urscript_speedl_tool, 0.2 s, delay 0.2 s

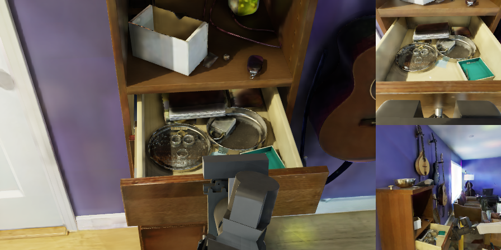R 63 658 455, -6 45 89, 100 0 6, 9. Camera 806, 0 70 71, 100 0 0

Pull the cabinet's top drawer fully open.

speedl(in_tool([-0.001, 0.001, -0.003, 0.00, 0.00, 0.00]), a=5)
rq_move(255)
